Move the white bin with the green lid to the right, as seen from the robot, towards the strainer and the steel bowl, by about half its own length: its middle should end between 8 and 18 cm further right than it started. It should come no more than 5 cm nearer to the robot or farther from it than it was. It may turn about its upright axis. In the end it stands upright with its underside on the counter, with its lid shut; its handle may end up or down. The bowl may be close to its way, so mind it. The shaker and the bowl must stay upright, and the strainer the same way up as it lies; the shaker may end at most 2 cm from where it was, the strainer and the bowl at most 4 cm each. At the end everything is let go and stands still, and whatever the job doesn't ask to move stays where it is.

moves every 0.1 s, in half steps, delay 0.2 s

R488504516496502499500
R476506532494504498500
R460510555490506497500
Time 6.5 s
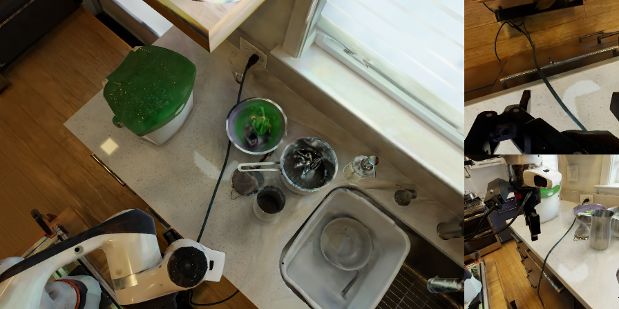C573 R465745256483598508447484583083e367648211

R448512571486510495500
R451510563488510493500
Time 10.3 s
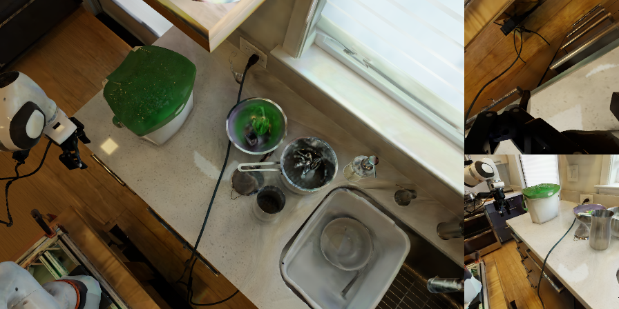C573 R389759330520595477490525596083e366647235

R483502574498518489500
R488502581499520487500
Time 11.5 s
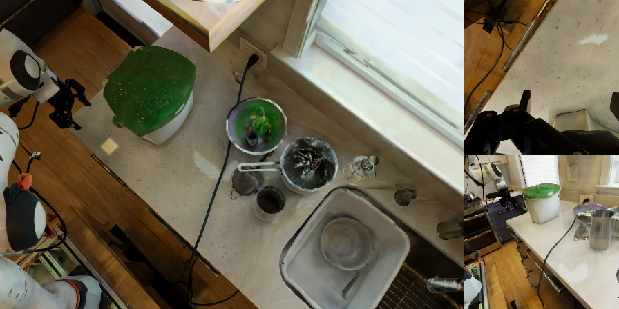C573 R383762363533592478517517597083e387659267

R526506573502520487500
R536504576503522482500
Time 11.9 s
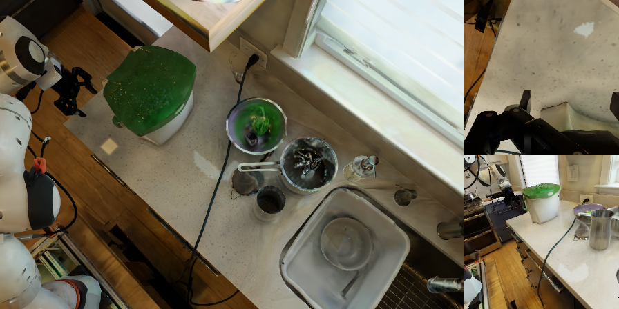C573 R388763375538590478527512596083e388667278

R543504564503518482500
R553504563504520481500
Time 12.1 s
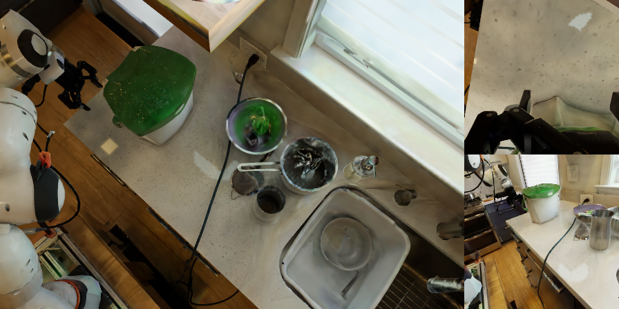C573 R391763381541589478531509595083e388671282

R565500567505522479500
R551500555503518482500
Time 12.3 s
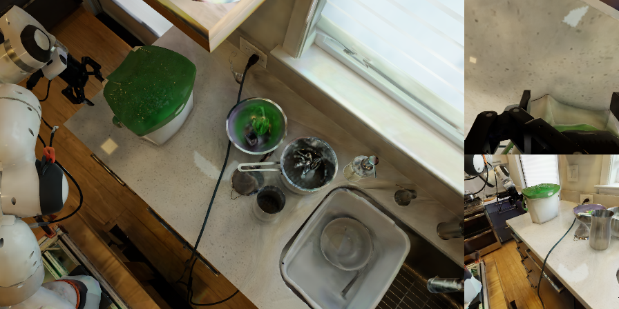C573 R394764385544587478535506594083e387674286

R550502547502518484500
R546500539501516486500
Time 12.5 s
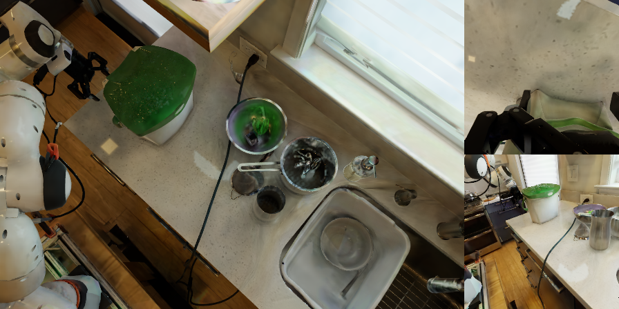C573 R398764388546586478538503592083e387677288

R547498534501516486500
R543496529502514487500
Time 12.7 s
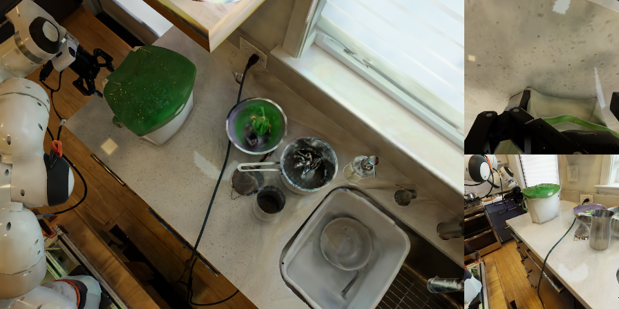C573 R401765391548585477541501591083e387681291

R533496522501512488500
R528496516500510490500
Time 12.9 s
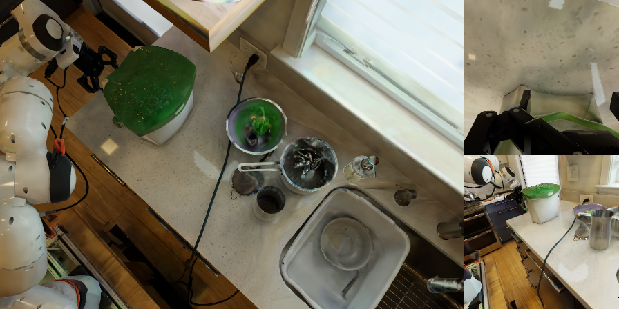C573 R404765394549584476544500590083e386684293

R523494512500508490500
R523494509500508490500
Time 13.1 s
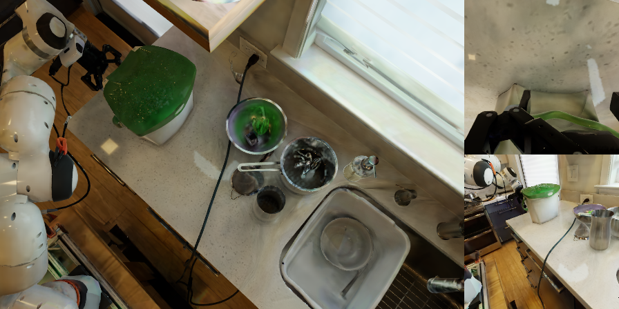C573 R407766396551583476546498589083e386687295

R523492509500508490500
R522492507499508492500
